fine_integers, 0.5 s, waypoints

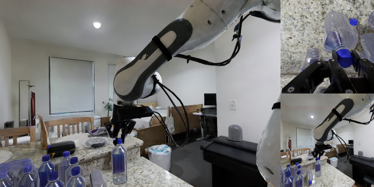R 507 72 250, 27 -5 -96, 17 99 -1, 30. Camera 30 413 444, 71 -70 1, -70 -71 -2
50694,7172,25004,2408,28489,-456,2984

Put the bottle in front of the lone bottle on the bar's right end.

51050,7419,26457,2238,28557,-228,2
